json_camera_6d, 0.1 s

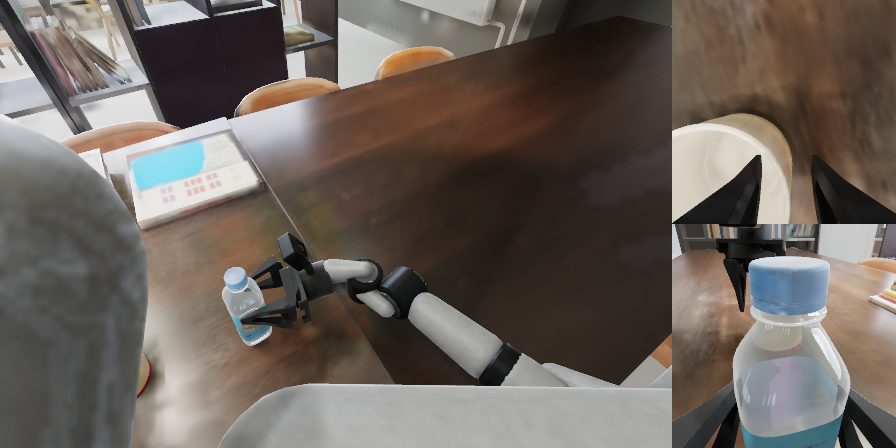R -140 123 517, -94 27 -19, -33 -68 65, 56. L -321 223 449, 45 52 72, 30 67 -67, 31. Base. Camera 552, 0 -69 -72
{"right": {"position": [-0.140, 0.123, 0.517], "rotation": [-0.045, -0.678, -0.733, -0.327, -0.684, 0.652], "gripper": 0.056}, "left": {"position": [-0.321, 0.223, 0.449], "rotation": [0.840, -0.522, -0.146, 0.302, 0.674, -0.674], "gripper": 0.031}, "base": [0.000, 0.000, 0.000]}

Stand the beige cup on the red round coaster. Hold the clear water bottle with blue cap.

{"right": {"position": [-0.141, 0.123, 0.517], "rotation": [-0.044, -0.678, -0.734, -0.327, -0.684, 0.652], "gripper": 0.015}, "left": {"position": [-0.321, 0.223, 0.450], "rotation": [0.841, -0.521, -0.147, 0.303, 0.678, -0.670], "gripper": 0.035}, "base": [0.000, 0.000, 0.000]}
